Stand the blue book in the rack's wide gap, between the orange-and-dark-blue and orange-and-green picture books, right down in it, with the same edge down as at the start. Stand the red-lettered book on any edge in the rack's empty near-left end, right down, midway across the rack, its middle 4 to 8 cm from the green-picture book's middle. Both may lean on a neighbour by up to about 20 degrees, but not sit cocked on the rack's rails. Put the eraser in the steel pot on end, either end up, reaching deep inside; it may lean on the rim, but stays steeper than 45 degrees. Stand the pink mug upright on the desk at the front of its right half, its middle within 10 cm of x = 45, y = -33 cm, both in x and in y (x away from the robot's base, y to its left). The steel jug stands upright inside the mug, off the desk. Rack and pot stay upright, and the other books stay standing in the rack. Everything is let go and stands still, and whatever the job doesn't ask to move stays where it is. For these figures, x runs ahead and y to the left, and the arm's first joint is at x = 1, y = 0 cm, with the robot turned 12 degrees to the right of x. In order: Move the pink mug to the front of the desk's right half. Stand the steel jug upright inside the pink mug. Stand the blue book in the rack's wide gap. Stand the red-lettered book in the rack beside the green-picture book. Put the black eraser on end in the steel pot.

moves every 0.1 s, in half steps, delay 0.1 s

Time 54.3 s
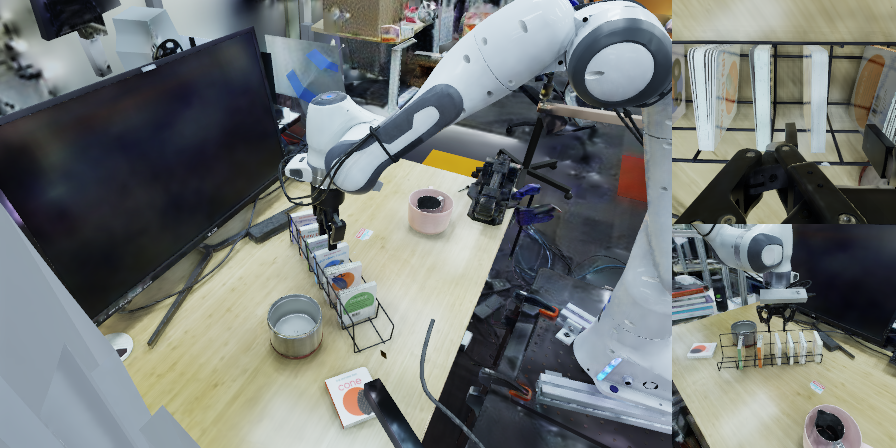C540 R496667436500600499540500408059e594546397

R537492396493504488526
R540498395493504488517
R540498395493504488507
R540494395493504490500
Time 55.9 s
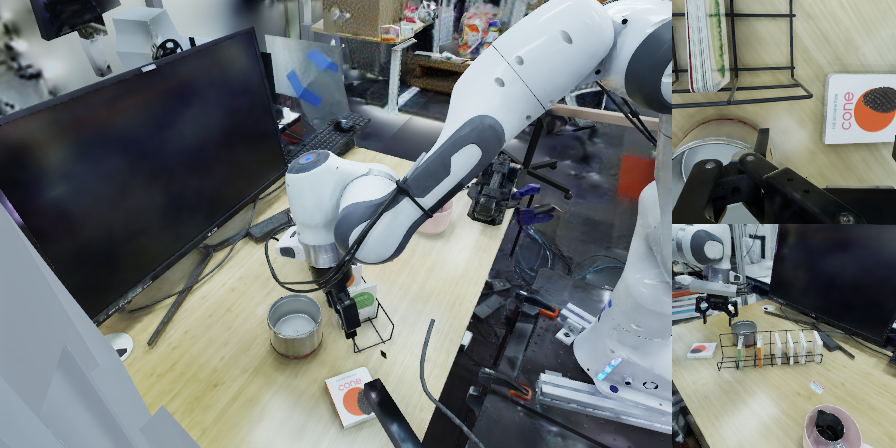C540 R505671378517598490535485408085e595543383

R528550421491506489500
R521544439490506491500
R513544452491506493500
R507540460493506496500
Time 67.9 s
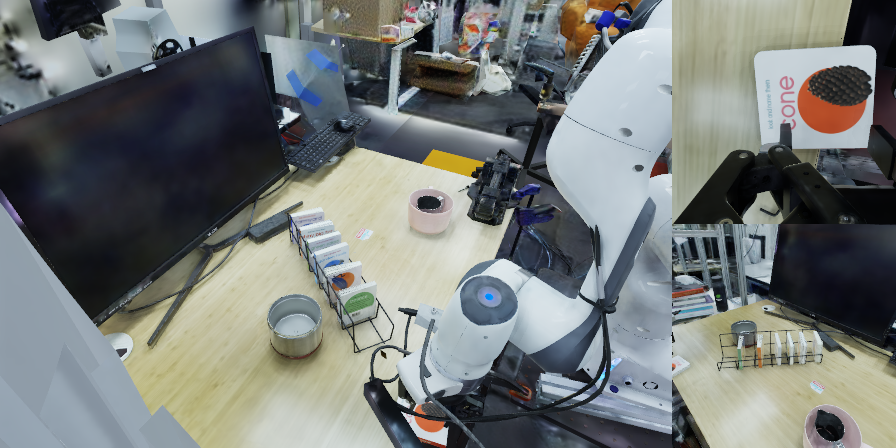C540 R543690346489598514592515463056e610535371

R516480509531506546500
R513484512528506549500
R509486513525504553500
R507490512522502556500
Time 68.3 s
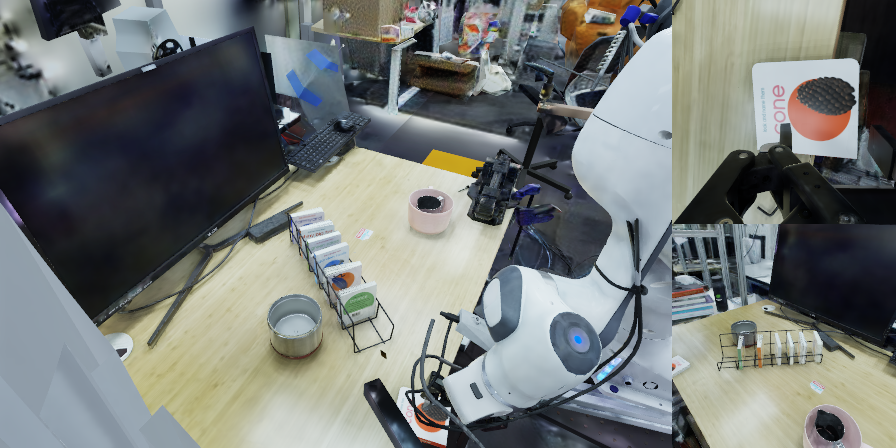C540 R548689346470591527586539466056e614534368

R504492507517498559500
R504494501513496560500
R501496496510492561500
R494496492506494545500
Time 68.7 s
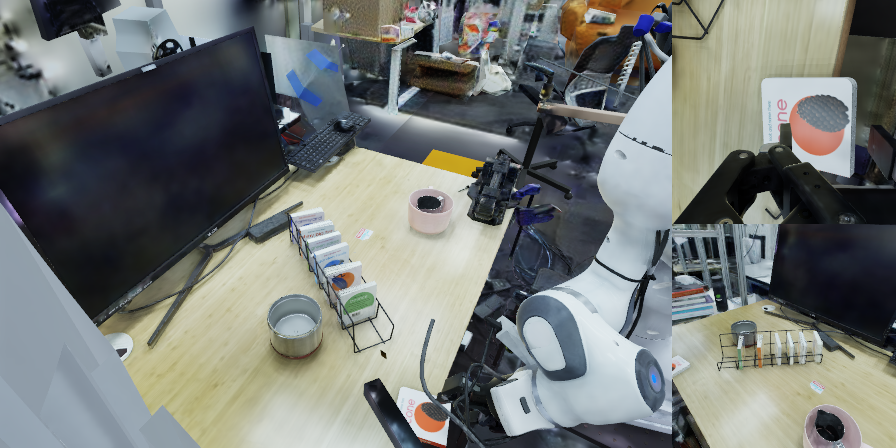C540 R553689349448578535574562473056e616534365

R489502487503494542500
R486506484501494540500
R484510481501492540500
R489518478501490540500
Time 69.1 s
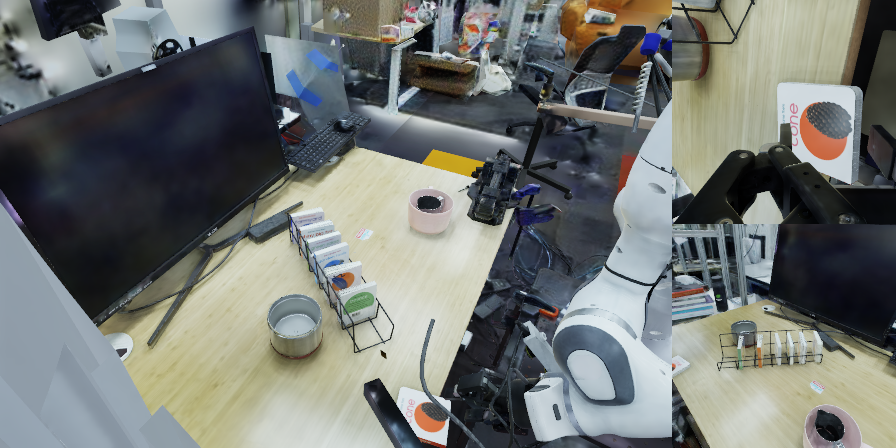C540 R554688350434566537562575477056e614535361

R489522474501490540500
R489524472499490539500
R486522469496492528500
R484520467495492519500
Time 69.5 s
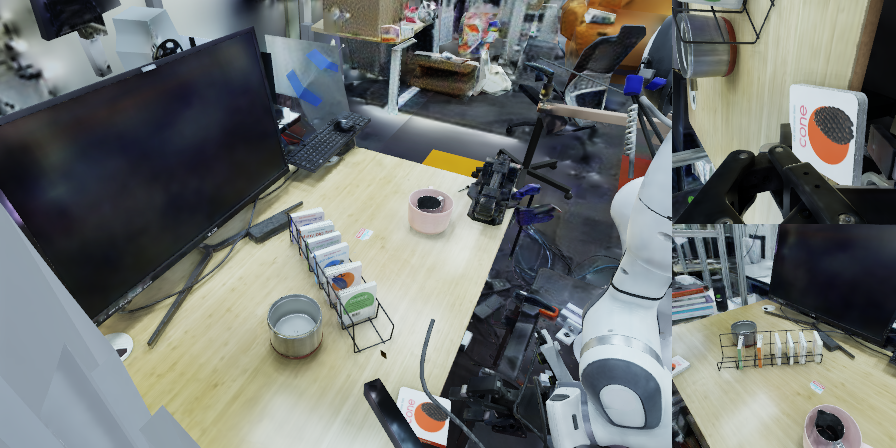C540 R556690351424553537550585482056e608539356

R480514467492494512500
R474508466491494510500
R474506466491494510500
R474504466492496508500
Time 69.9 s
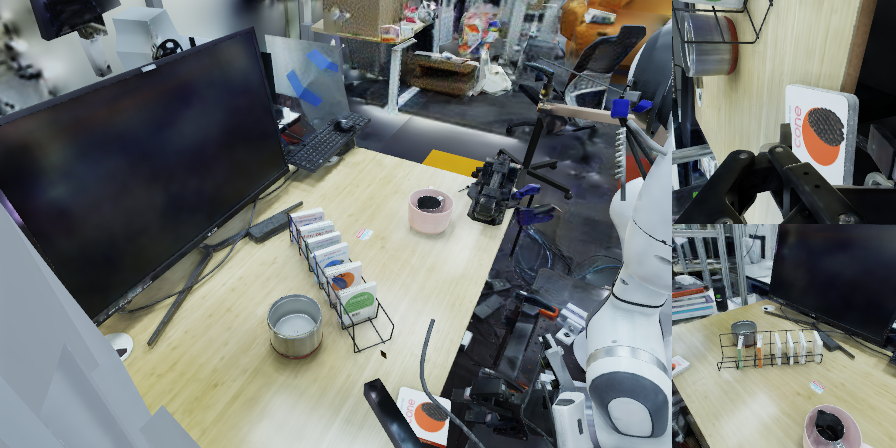C540 R555691350422551536548586483056e605541353

R480506474494496507500
R488508482
R496506491
R501504498
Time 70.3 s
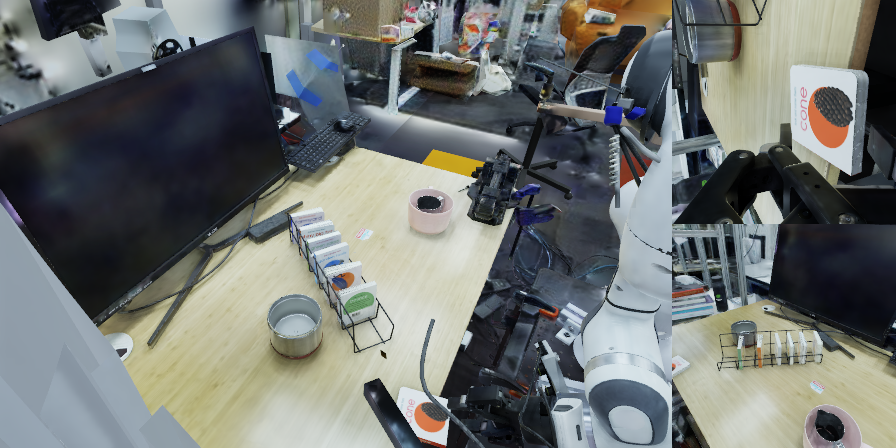C540 R553692346420550533546587481056e603542352

hold
R499496504
R499496504
R499496504
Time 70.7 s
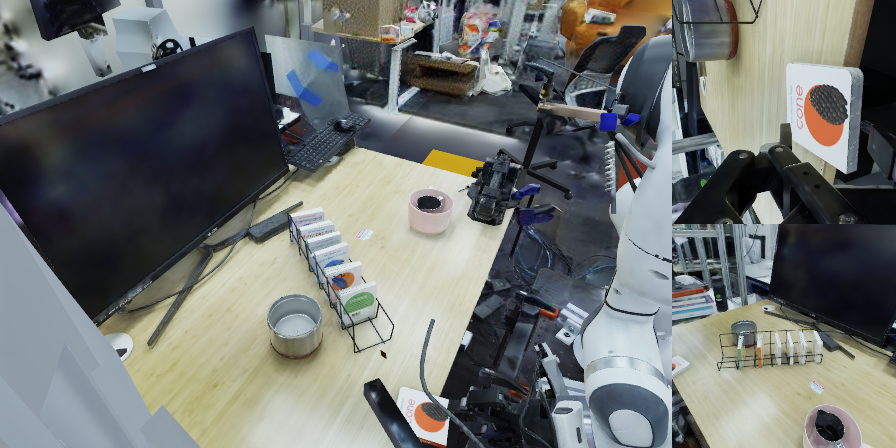C540 R553692346420550534546587481056e602543352

R499496504
R499496504
R499496504
R499496504
R499496504
R499496504
R499496502
R499496502
R500496500
R502496501
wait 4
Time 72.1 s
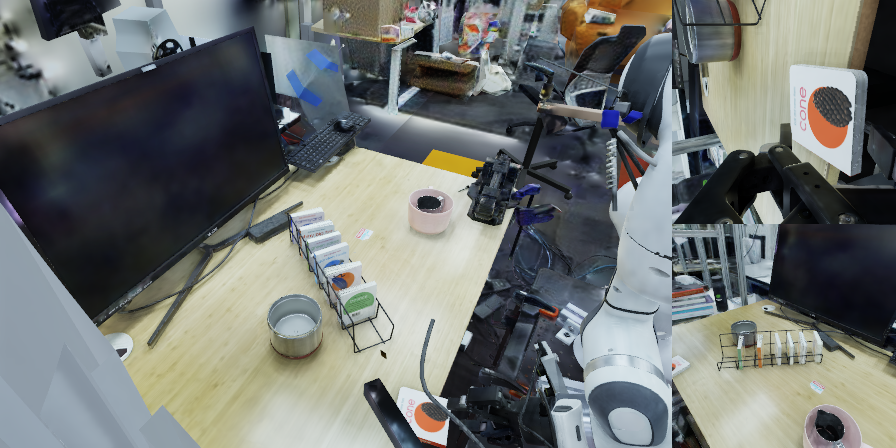C540 R553691347420549534546587481056e602543352

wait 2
R501532498501494498500
R500562500501486498500
R501562502501488498500
R493564510500494500500
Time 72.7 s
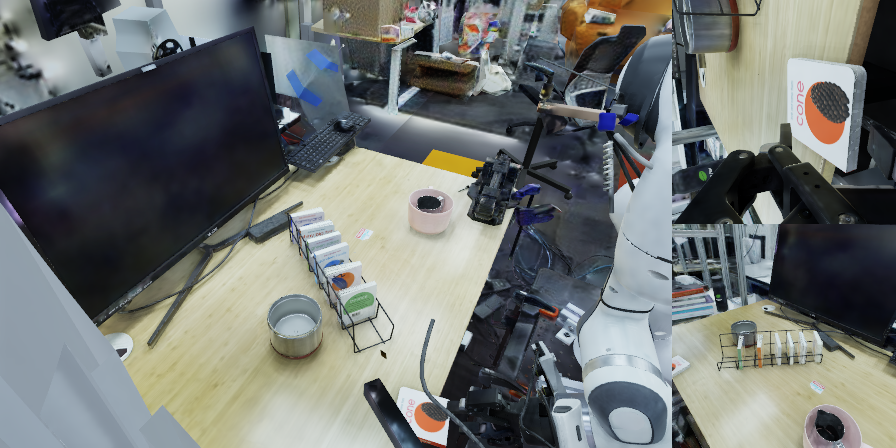C540 R553694346418550529548587485056e600544351

R484558512498496501500
R466542509
R453532512
R450520515
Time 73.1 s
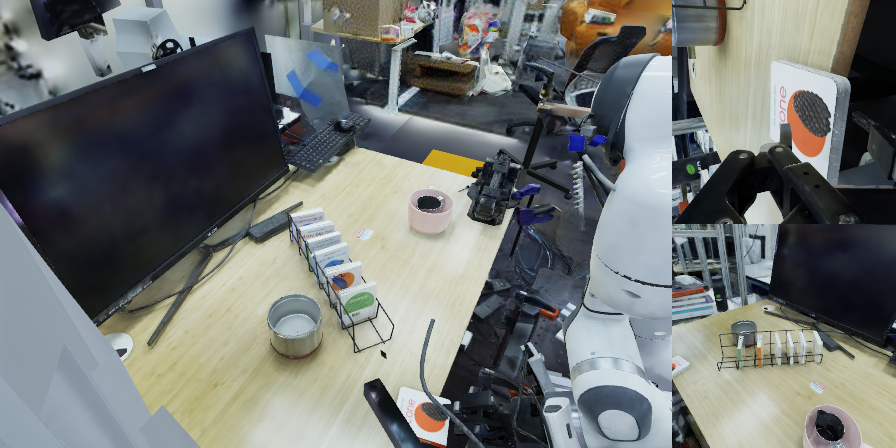C540 R550699348417550526548587487056e595548351

R450514515
R463500513
R475486510
R484472506499504496460
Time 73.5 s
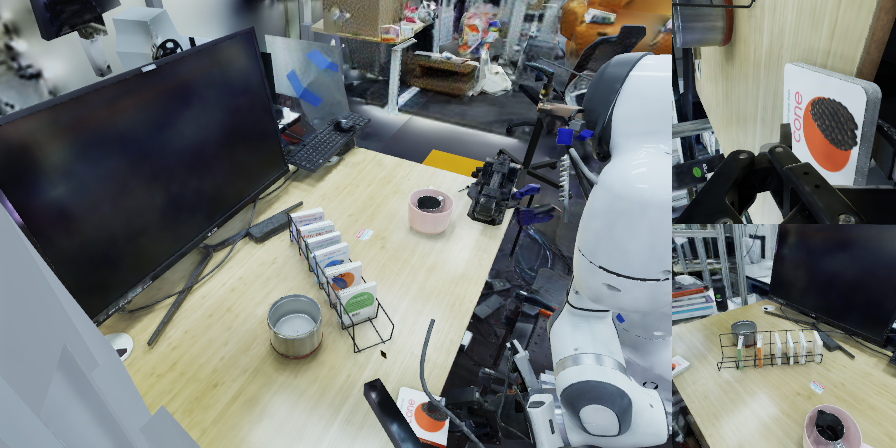C540 R545698349417549526547587485056e594548352

R484458504501502498460
R488456507501502498460
R492458512501504498460
R498472514501504498467
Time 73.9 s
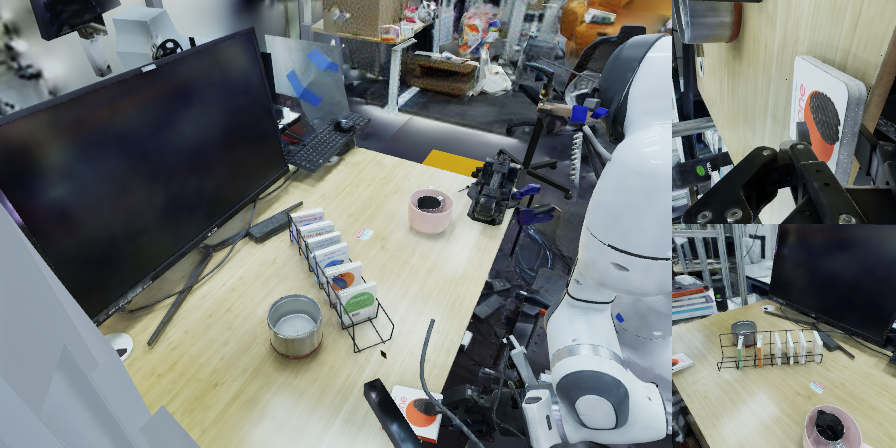C540 R543693348417550525548587485023e599544355

R500482515502506499477
R503478513502506499485
R505474512503506497487
R491442518493514490487
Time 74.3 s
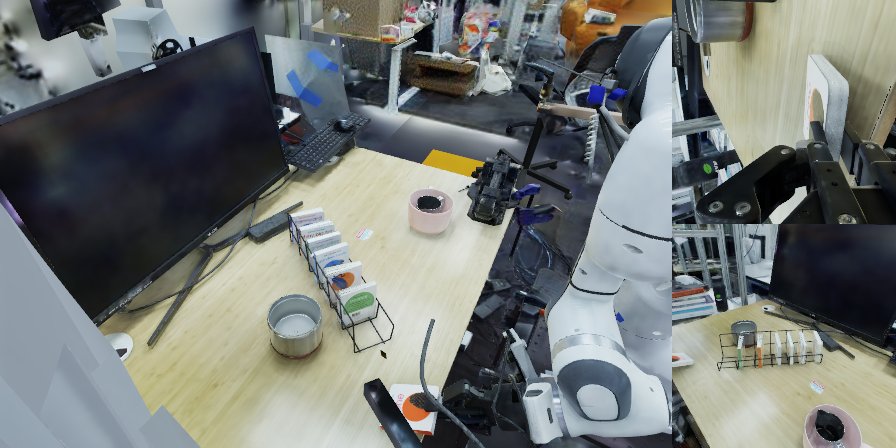C540 R542690349417550525548587485013e605540358

R475410524480522482487
R465396544473528478490
R460390562469532477490
R466406578467532476490
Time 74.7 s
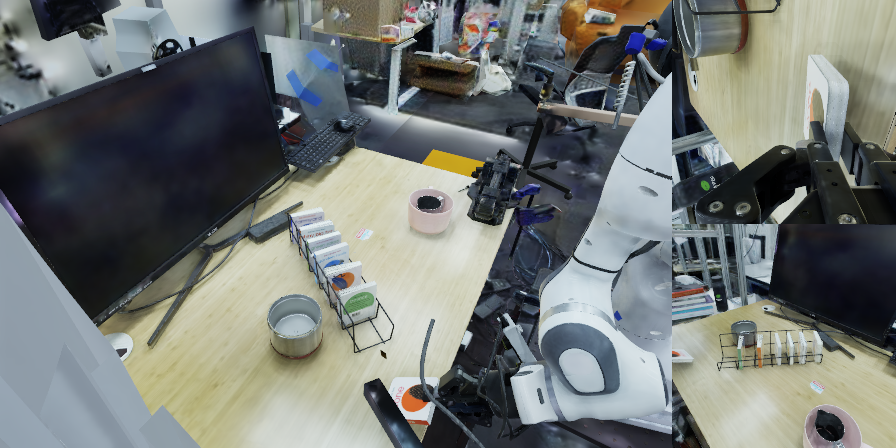C540 R539680352426562526555578471013e617534365

R474428586466534474490
R479444590466534472490
R477454589466534472490
R474458586464532471490
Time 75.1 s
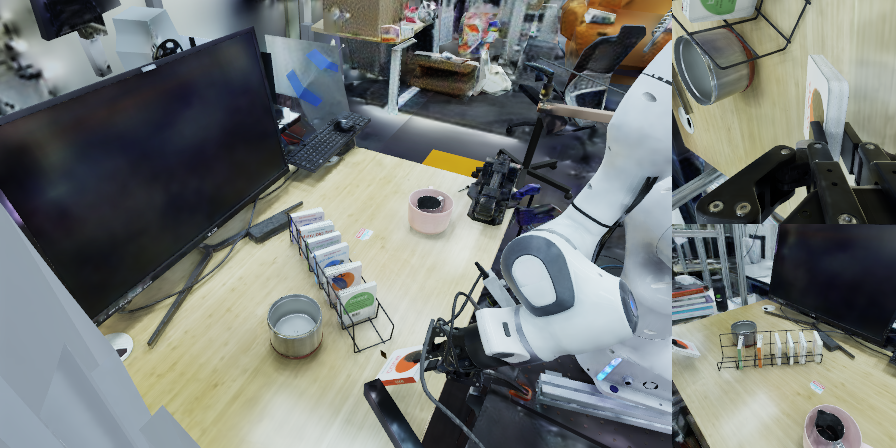C540 R537671364440577524559562449013e632530374

R472460588464532471490
R471462590464532471490
R470462591466532472490
R476470595464532471490
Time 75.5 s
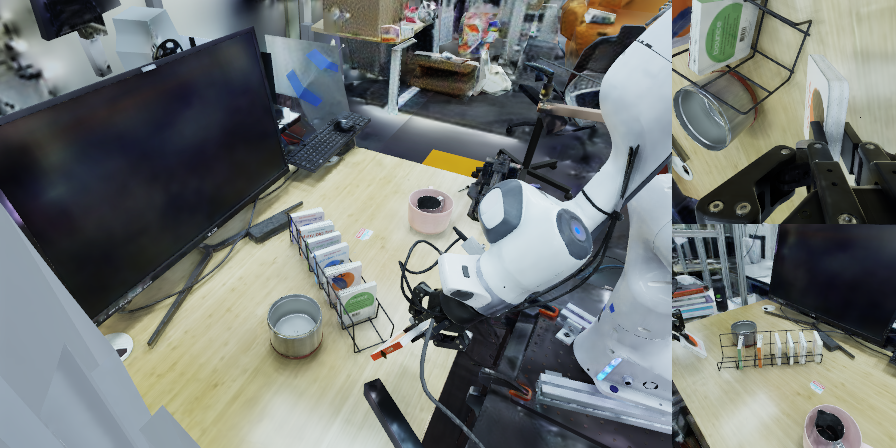C540 R534665373453586519558546433013e636529377

R484476601461532468490e529504566
R488484603460532466490e517506573
R493494602460530464490e504506569
R496502588462526465490e490506557
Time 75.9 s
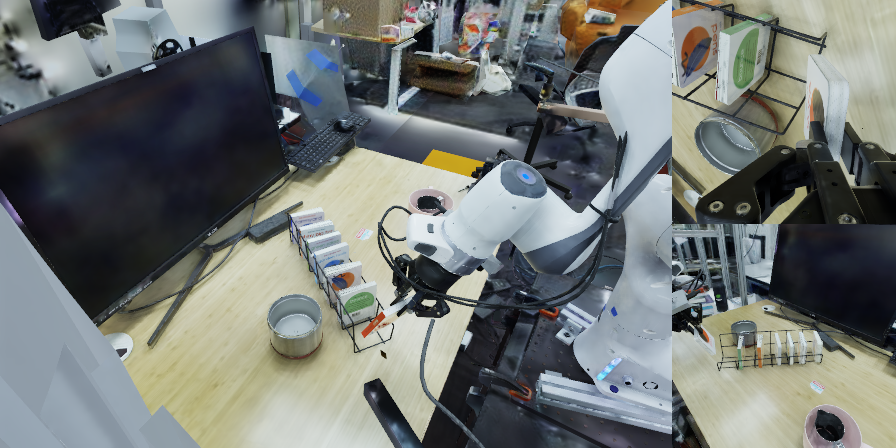C540 R530661384464592512552530420013e639530383

R496506559472518474490
R490506543481512480490
R490508530486510484490
R490508530490510485490
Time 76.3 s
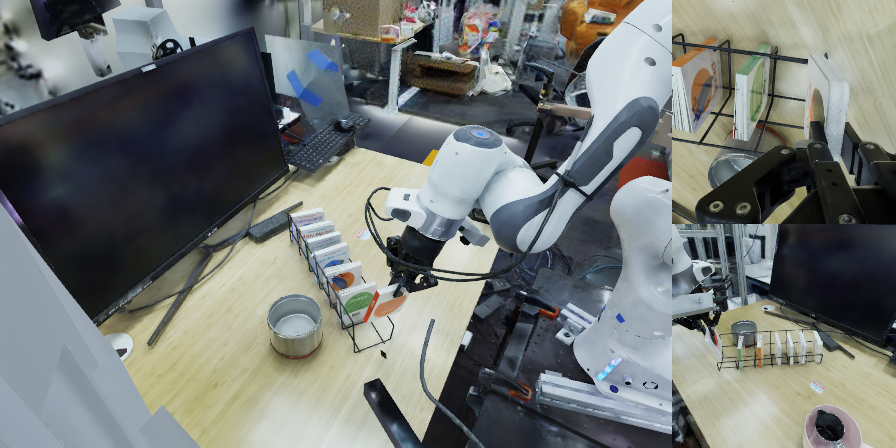C540 R530661393475597499546511412013e639530390

R488508534492510485490
R487510534494510486490
R487510534494508486490
R485512533495508486490
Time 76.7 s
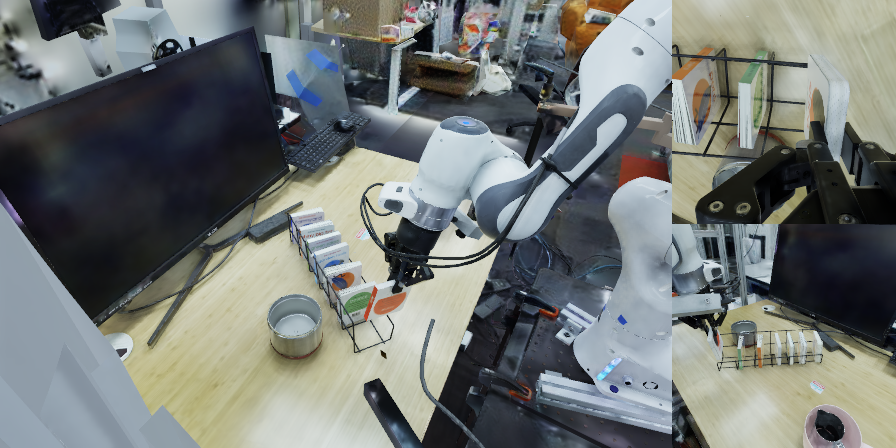C540 R529660396478597495543505410013e638531391

R484512535495508486490
R486512529497506487490
R487512523499504489490
R488510520501504490490
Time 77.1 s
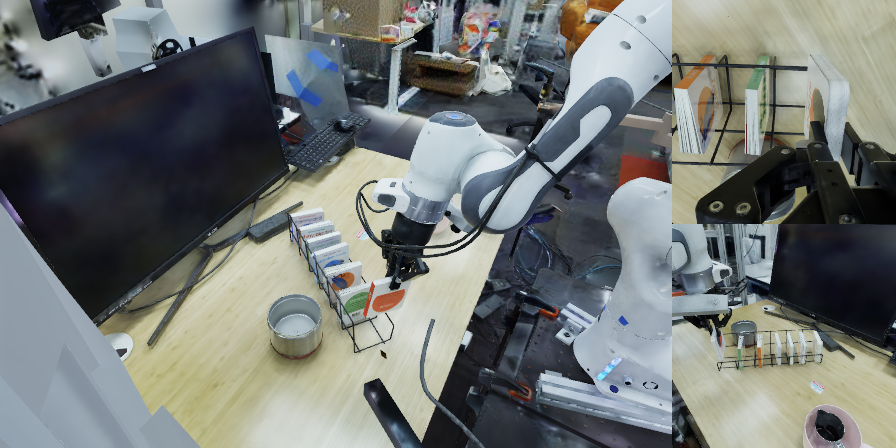C540 R529661398481598492542501409013e636531391

R491510516502504492490
R491508516502504492490
R491508516502504492490
R492508514502502494490
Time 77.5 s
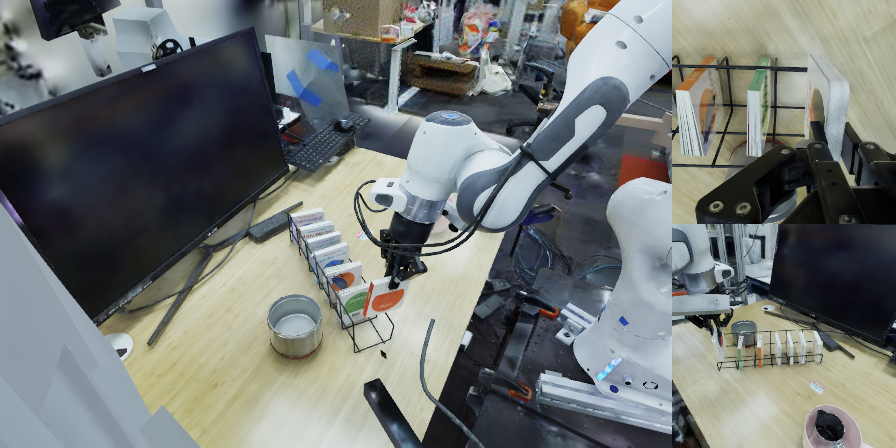C540 R528661399482598492541500409013e634531390

R493506510
R496506507
hold
hold
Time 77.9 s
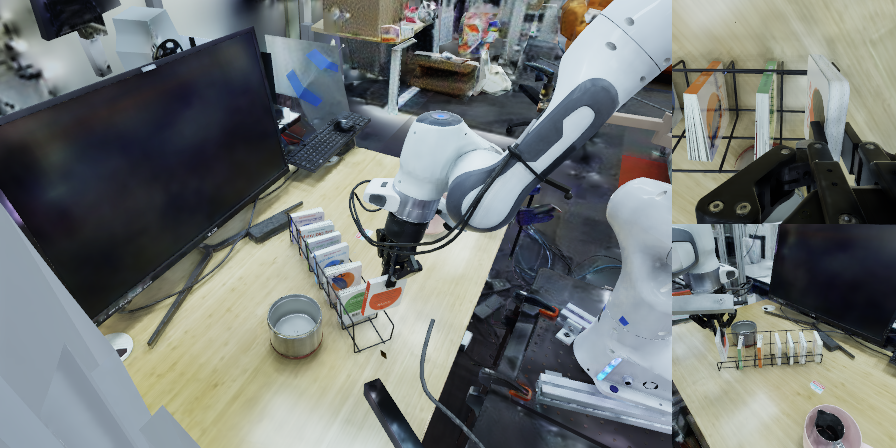C540 R527662400484599494540500409013e632531389

R503498497
R503496497
R503496497
R503496497
R503496497
R503496497
R503496497
R503496497
R505498497
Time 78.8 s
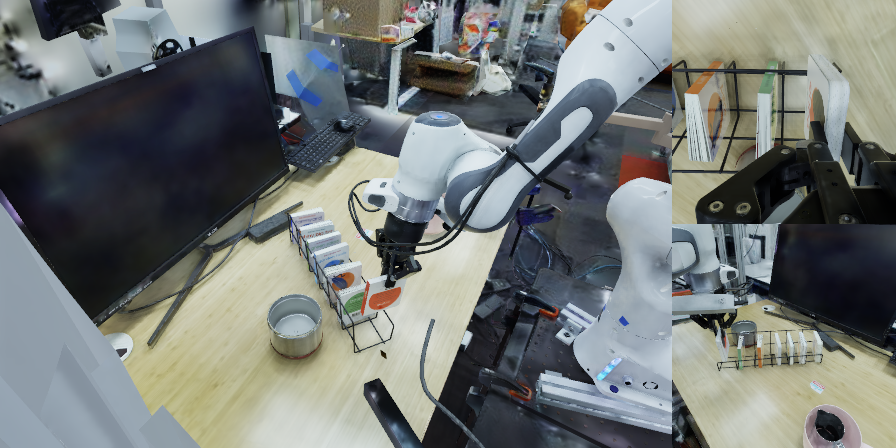C540 R527662400484599494541500409013e631531389

R505500497
R504502499
R504502499
hold
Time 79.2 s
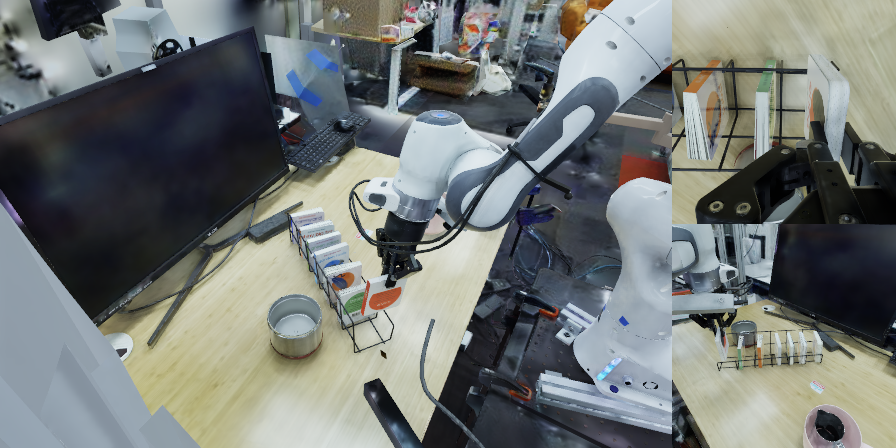C540 R527662400484598493541500409013e632531389

hold
hold
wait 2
R479504492494500507490
R461508483486498513490
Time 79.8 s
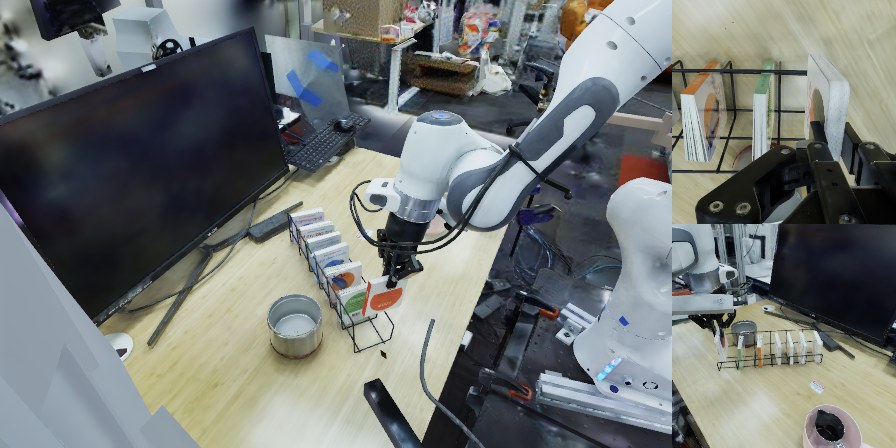C540 R527662400484598492541499409013e632531389

R455518481488500513490
R456530488495500509490
R467544499504500501490
R475552508507500498490
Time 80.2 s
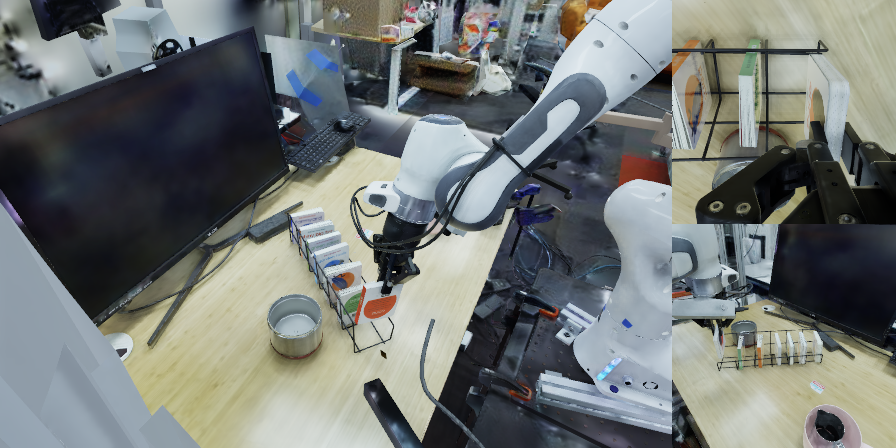C540 R524664395479596483542493409013e628531388

R475554514513502491490
R472554517516502486490
R467552514518502480490
R468554510519500478490
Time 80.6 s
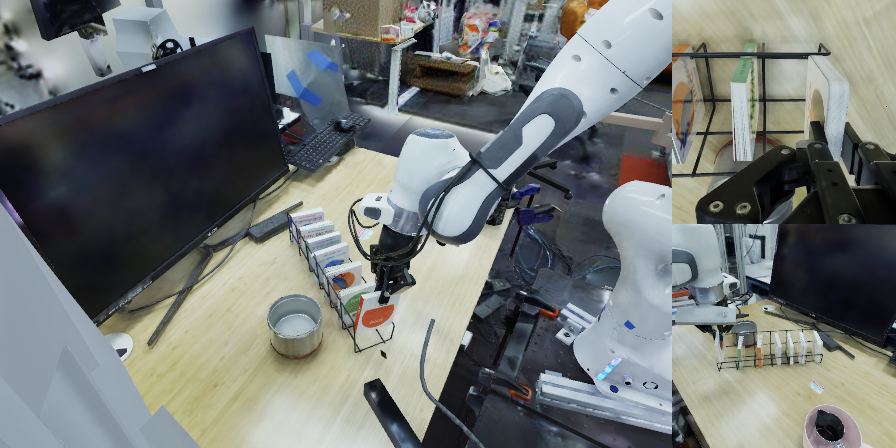C540 R523670395483597486541494409013e620532382

R469550508517500478490
R471546507515502483490
R474542505512502487490
R477538502509504490490
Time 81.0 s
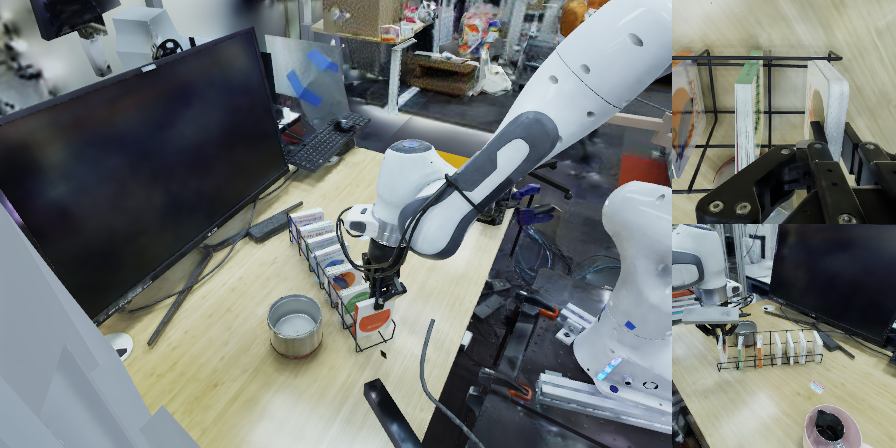C540 R521675396491599491542496409013e612535374

R479534500507502491490
R481532501504502493490
R483530502504502495490
R484526504
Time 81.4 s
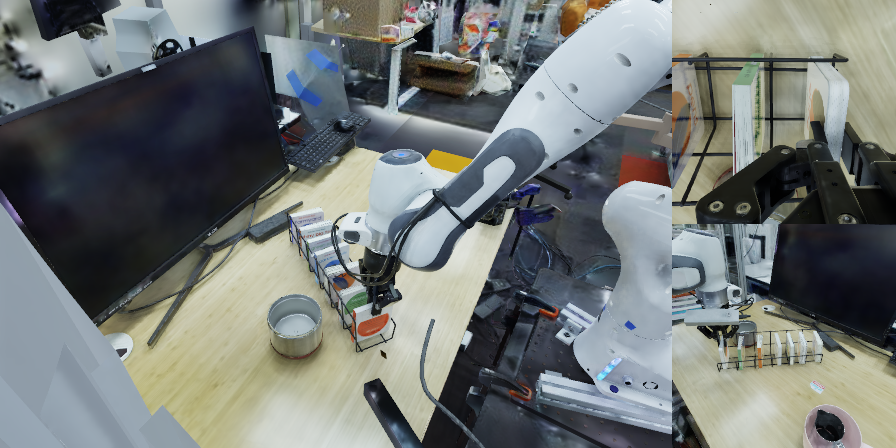C540 R520678396494600493541496409013e607536370

R484522504
R484516504
R485512502
R485512500
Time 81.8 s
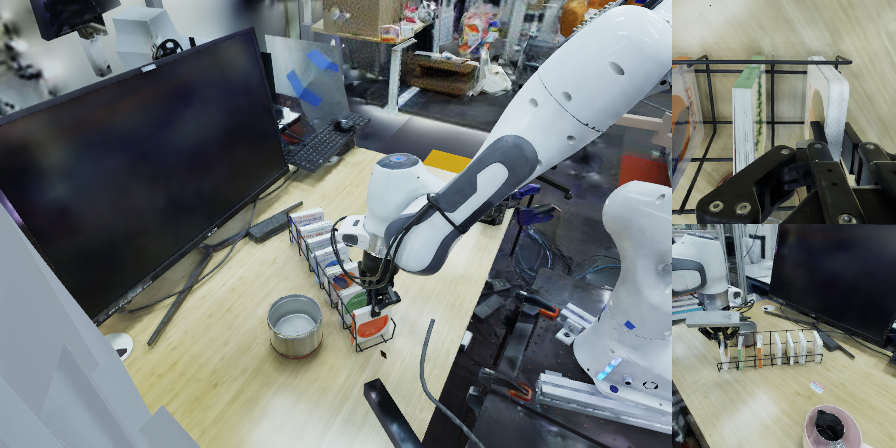C540 R520679396494600493541496409013e605537369

R485512500
R487512501
R491510502
R495508503
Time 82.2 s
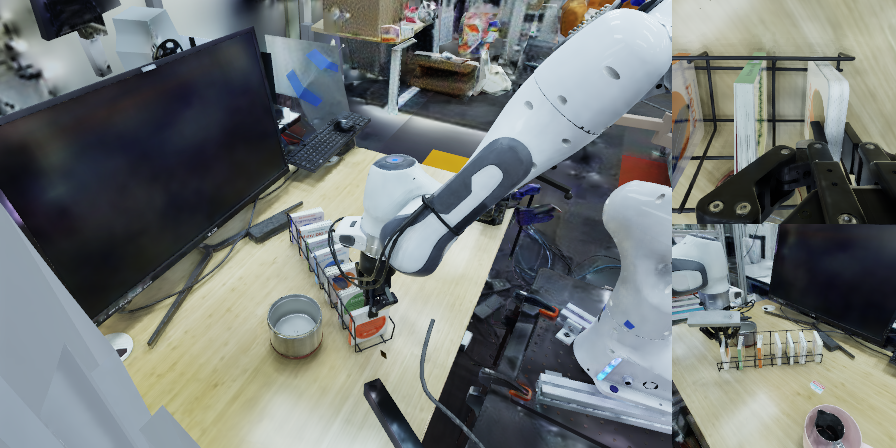C540 R518680396494600493541496409013e604538368

R499508502
R504508501
R504508501
R504508501
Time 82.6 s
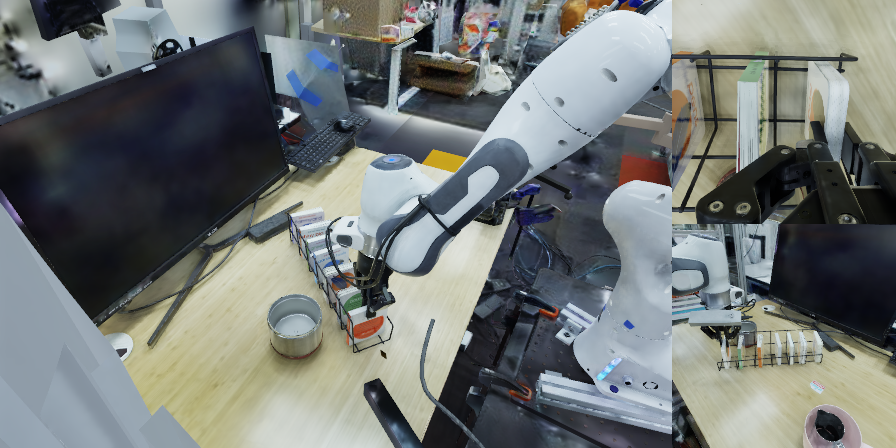C540 R518680396494600493541496409013e604539367

R504508501502500499523
R506508502502500499523
R506508502502500499523
R502504501502500501513
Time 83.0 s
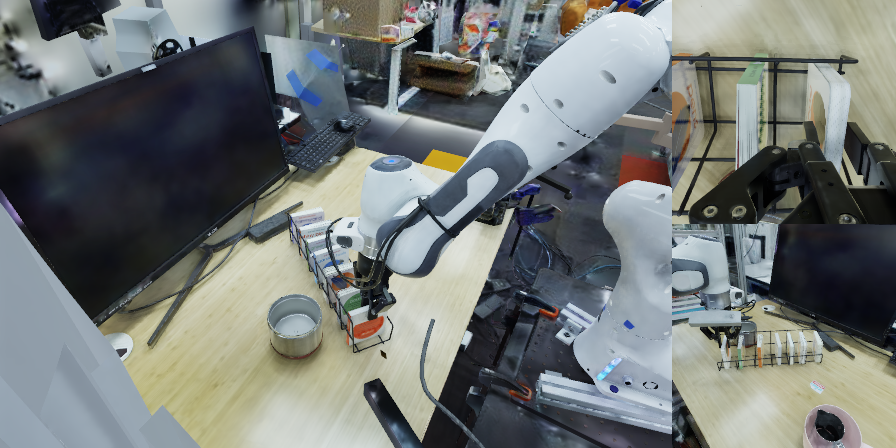C540 R518681396495600494541496409028e603539367

hold
R498494501
R498492501
R498494499
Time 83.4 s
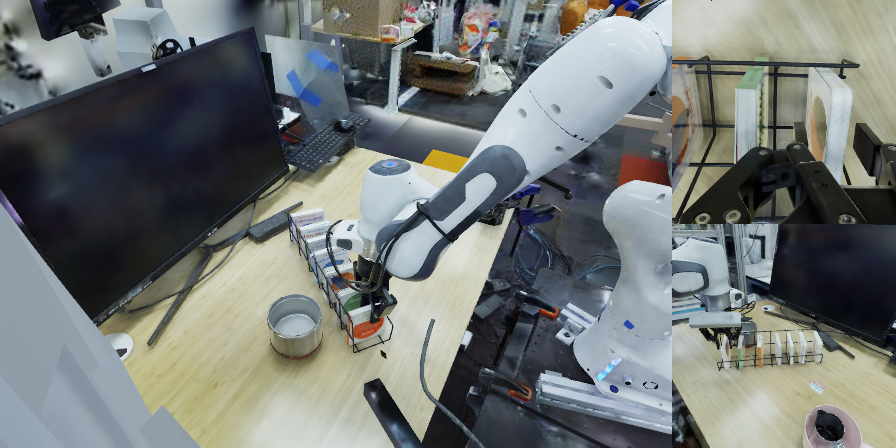C540 R519682396496600494541497409037e602539366

R501494498
R502494499
R503494497
R503496497
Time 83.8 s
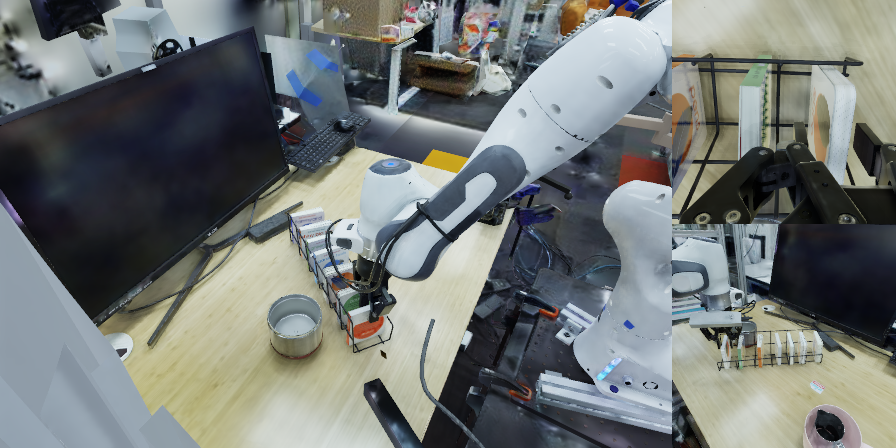C540 R518681396495600495541497409037e603539367

R505478497
R505462497
R504420501
R507384504
R496394522495498505538
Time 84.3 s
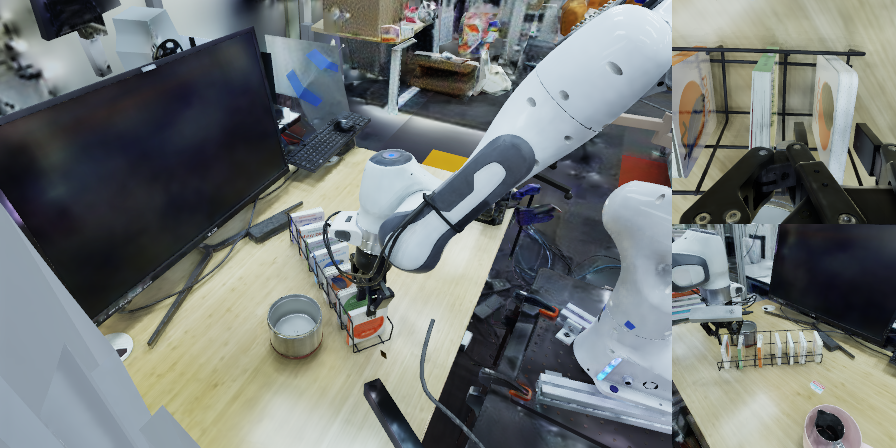C540 R516675398493600496541499409037e606537369

R484416541489498509538
R476444564490496512535
R470470579495494511525
R461488582497492512516
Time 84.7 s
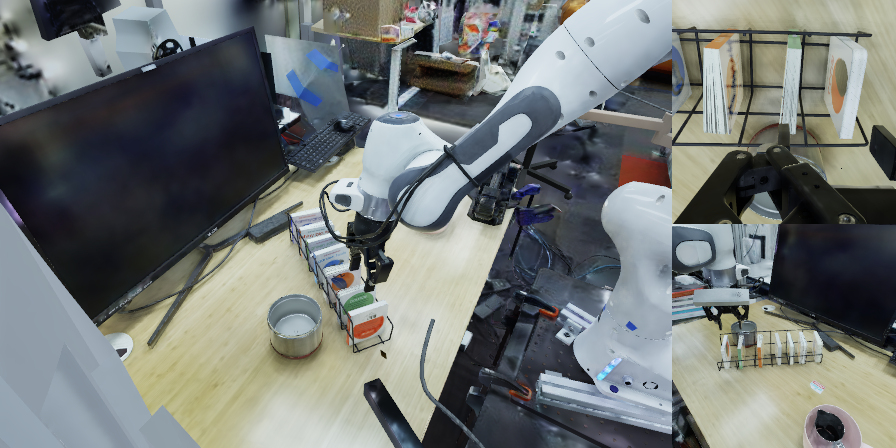C540 R513662405485598491542498409068e615533378

R454498585499490510506
R460506570503492505500
R455512571503490505500
R451514572502490507500
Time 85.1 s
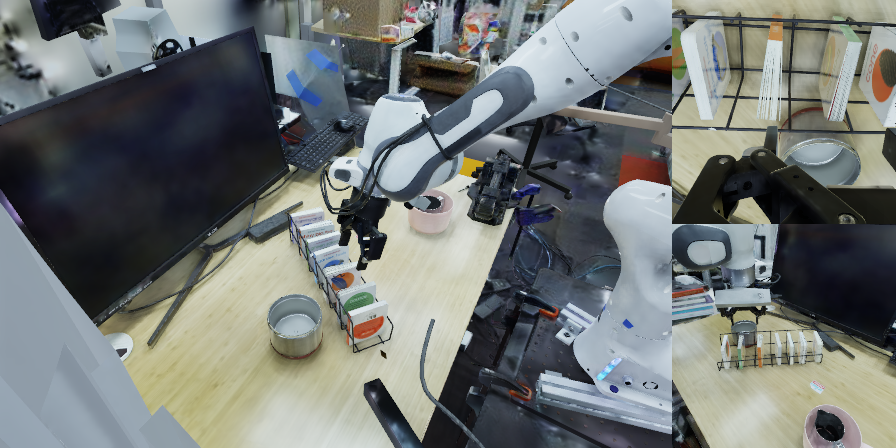C540 R507659416477597489543500410074e611535378

R445514580500490508500
R454516568501490504500
R452516570500490506500
R447514570500490508500
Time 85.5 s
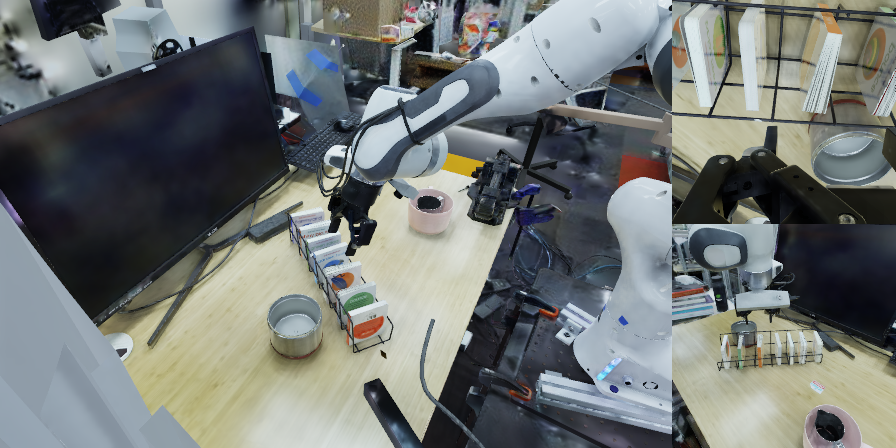C540 R502659427471595487545502411074e604538377

R441514577499490510500
R451516565498490508500
R450518567498490508500
R445518570497490510500
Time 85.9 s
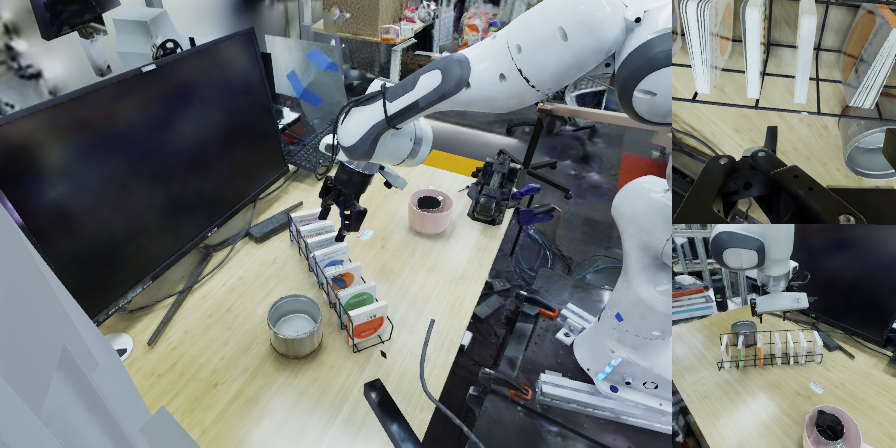C540 R496658437464592486547505412074e597542379

R439516577497488512500
R449518565497490510500
R446520566497490510500
R444520567497488512500
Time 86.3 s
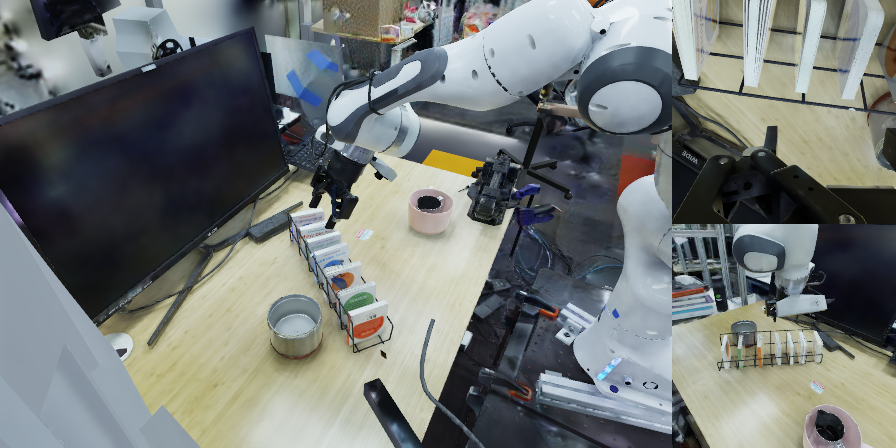C540 R490658448458589484548507413074e591546384

R438520574496488513500
R447520562497490510500
R446522566497490510500
R442524567495488511500e452564561
